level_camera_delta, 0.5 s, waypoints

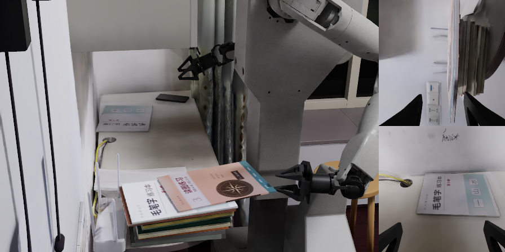R -33 705 2118, -91 41 -3, -4 0 100, 89. L 262 806 1415, -100 -1 6, -1 100 0, 45. Camera 924, 0 40 91, 100 0 0

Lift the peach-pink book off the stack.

R500500500500500500500 L474516503500501500501
